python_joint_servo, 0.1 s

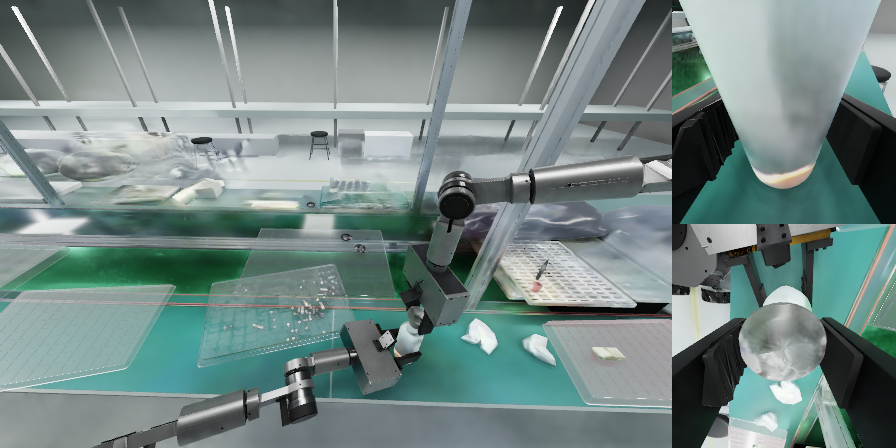R joints 54 62 -33 -78 118 71 -35, 601 -192 169, -1 -1 -100, 98 18 -1, 48. L joints 23 99 -40 -58 -15 13 -9, 603 -186 49, 32 -89 -31, -94 -34 0, 56. Base. Camera 291 -1 639, 82 0 -57, 0 -100 0
right.servo_j([0.936, 1.089, -0.568, -1.357, 2.051, 1.243, -0.609])
right.gripper.move(0.048)
left.servo_j([0.398, 1.732, -0.692, -1.018, -0.257, 0.233, -0.165])
left.gripper.move(0.056)
base.move(0.000, 0.000, 0.000)

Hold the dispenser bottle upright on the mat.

right.servo_j([0.957, 1.147, -0.536, -1.296, 2.085, 1.295, -0.601])
right.gripper.move(0.036)
left.servo_j([0.399, 1.733, -0.689, -1.020, -0.258, 0.233, -0.166])
left.gripper.move(0.048)
